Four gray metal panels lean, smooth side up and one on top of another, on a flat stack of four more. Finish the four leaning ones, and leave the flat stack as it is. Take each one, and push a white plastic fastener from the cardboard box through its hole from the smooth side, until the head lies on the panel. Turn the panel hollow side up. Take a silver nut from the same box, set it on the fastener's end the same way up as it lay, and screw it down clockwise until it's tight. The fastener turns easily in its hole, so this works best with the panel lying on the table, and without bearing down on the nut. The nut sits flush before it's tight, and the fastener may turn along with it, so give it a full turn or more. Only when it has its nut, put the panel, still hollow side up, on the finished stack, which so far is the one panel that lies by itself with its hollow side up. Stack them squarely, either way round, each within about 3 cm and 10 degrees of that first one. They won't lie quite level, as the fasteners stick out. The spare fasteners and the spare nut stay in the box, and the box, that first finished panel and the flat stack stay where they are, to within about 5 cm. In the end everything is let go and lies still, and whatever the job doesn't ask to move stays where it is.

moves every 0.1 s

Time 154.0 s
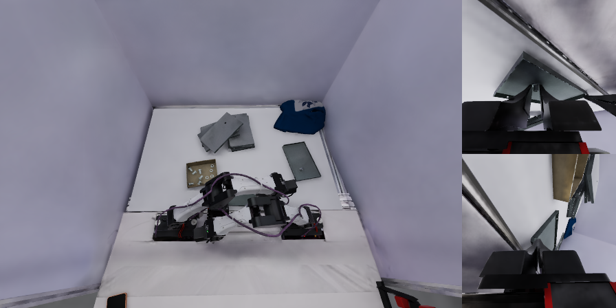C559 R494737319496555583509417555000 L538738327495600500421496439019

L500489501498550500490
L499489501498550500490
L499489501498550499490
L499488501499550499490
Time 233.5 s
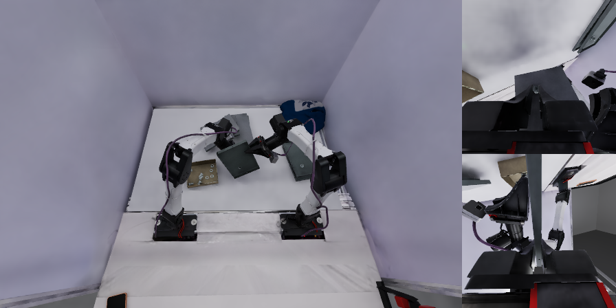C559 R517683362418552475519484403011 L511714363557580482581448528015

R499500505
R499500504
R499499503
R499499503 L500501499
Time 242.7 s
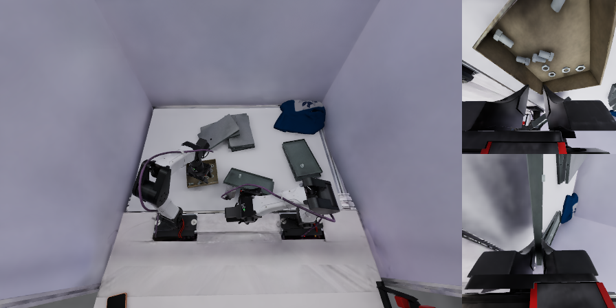C559 R533715329510560579516420558011 L469730347504600492535506593034

R503485513524502498490 L490515522507496505500
R501485514522499498490 L490515522507496505500
R499487513521497497490 L490515522507496505500
R497488513520496497490 L490515522507496505500
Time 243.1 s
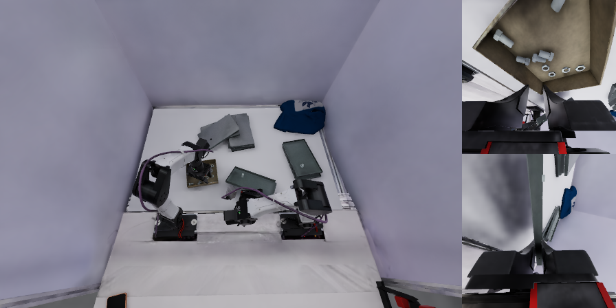C559 R535717329516556581517417554011 L469730347504600492535506593034

R497488513520495496490 L490515522507496505500
R496487513519495496490 L490515522507496505500
R496484514519494497490 L490515522507496505500
R495482514518493497490 L490515522507496505500
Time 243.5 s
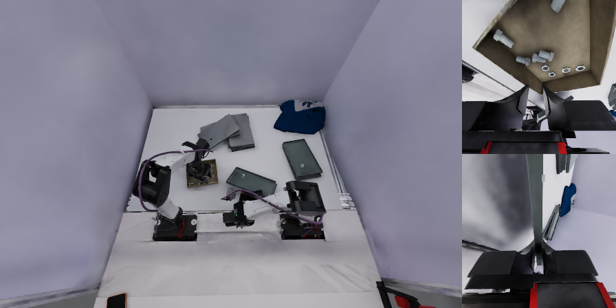C559 R535719328519554582517416552011 L469730347504600492535506593034

R495480514518492498490 L490515522507496505500
R496480515517492497490 L490515522507496505500
R496480515517492497490 L490515522507496505500
R496480515517493497490 L490515522507496505500
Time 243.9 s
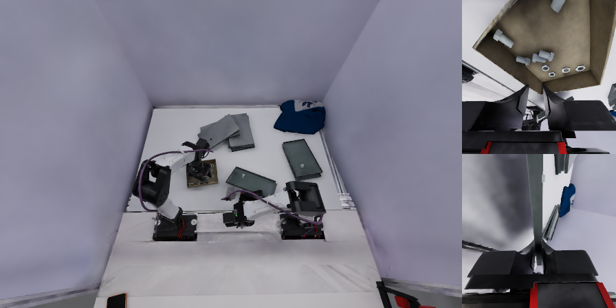C559 R535718328518553583517415550011 L469730347504600492535506593034

R496481514516493497490 L490515522507496505500
R496483513515493497490 L490515522507496505500
R495485512513494499490 L490515522507496505500
R495487511511495500490 L490515522507496505500
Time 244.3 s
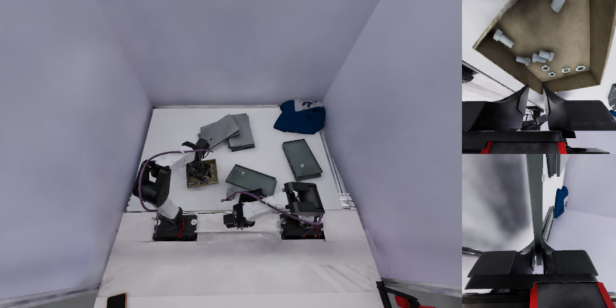C559 R535716330517546587514412545011 L469730347504600492535506593034

R496490509508496500490 L490515522507496505500
R497493507506497499490 L490515522507496505500
R499495505504498499490 L490516522507496505500
R500497503503498499490 L490515522507496505500
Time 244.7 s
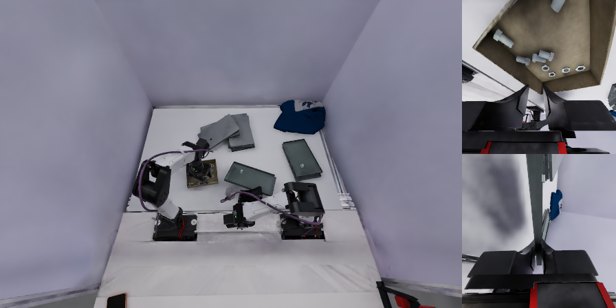C559 R534714332514541590513409540011 L469730347504600492535506593034

L490515522507496505500
L490516522507496505500
L490515522507496505500
L490515522507496505500
L490515522507496505500
R500511499 L489516526507495505500
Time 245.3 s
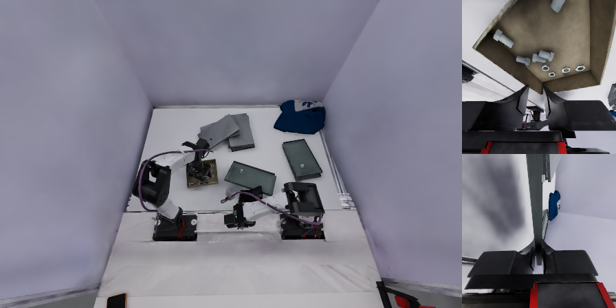C559 R534714332514540591512408538011 L469730347504600492535506593034

R500520499 L487516529507495505500
R499529499 L486516533507495505500
R497534499 L485516536507495505500
R495533499499500503490 L484517539507495506500
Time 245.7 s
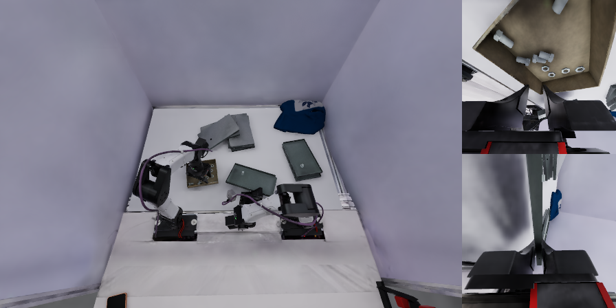C559 R536721332515539591508408538011 L469730348505599491533507594034

R494531499499501505490 L483517542508496506500
R493528499499501505490 L483519541508497507500
R494527499499501505490 L485518538508498506500
R495524499499500504509 L489517533508499504500
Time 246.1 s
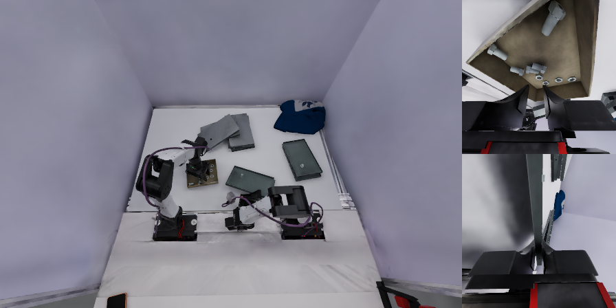C559 R535728332514539591509408538011 L466734352502600492531507595034

R496522499499501504500 L491520530508499503500
R497521498498501504514 L491518527507499503500
R497521498497501504514 L491516523506499503500
R498519497496502504517 L489513519505498504500
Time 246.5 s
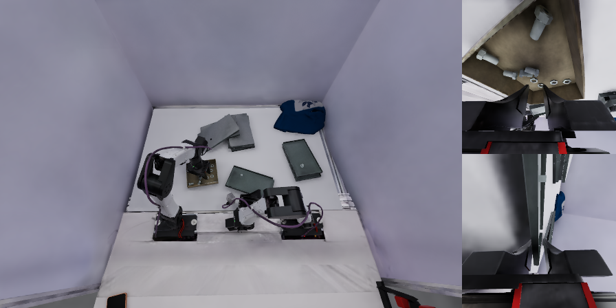C559 R535731332513537592509407536026 L467736355503600495531504595034

R498517497496502503508 L489512517504498504500
R497514494496502503505 L488512516503498504500
R497512492496502502500 L488512515503498504500
R494510487496502503500 L490510514503499504500
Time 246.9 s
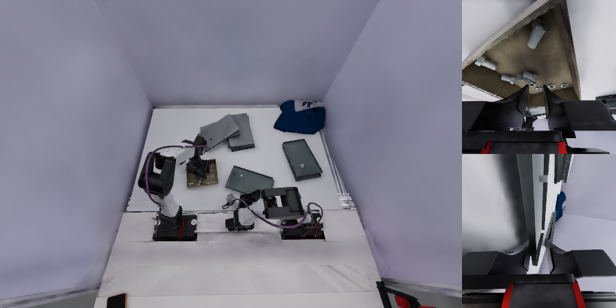C559 R534733332513537592509407536032 L466738357502600495530504595034

R492509482496502503500 L494506510503500503500
R491508477496503503500 L495505509503500503500
R492507476495504503500 L495505509503500503500
R496508479495505502500 L495505509503500503500
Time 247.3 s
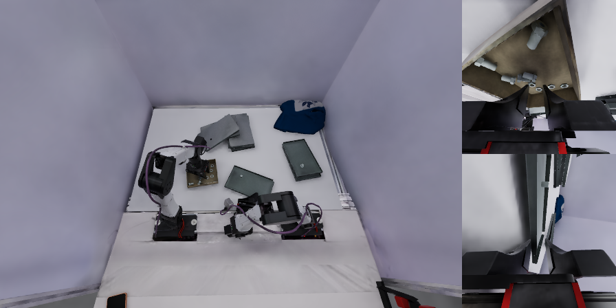C559 R531733328509535593509406534032 L465738357502600495530504595034

R500508481494506502500 L495505509503500503500
R502509482493507501500 L495505509503500503500
R502510482493507501500 L495505509503500503500
R502510481492507501500 L495505509503500503500
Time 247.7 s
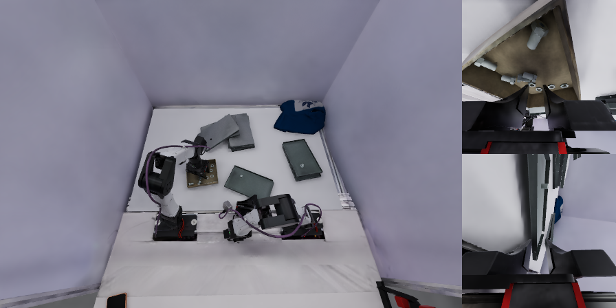C559 R529733325508534594509406533032 L465738357502600495530504595034

R503511481492507501500 L495505509503500503500
R503510481492507501500 L495505509503500503500
R504511484492507501500 L495505509503500503500
R505512487492508501500 L495505509503500503500
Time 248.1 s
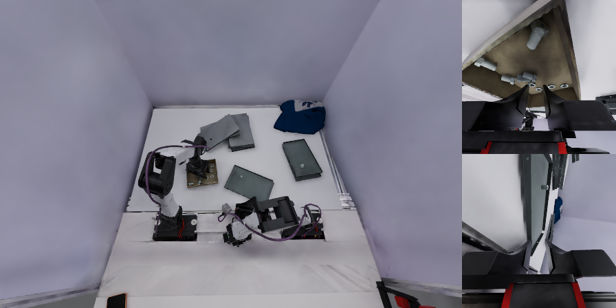C559 R528732323507534594509406533032 L465738357502600495530504595034

R507513489492509501500 L495505509503500503500
R506513489492509501500 L495505509503500503500
R506513489492508501500 L495505509503500503500
R506513489492508502500 L495505509503500503500
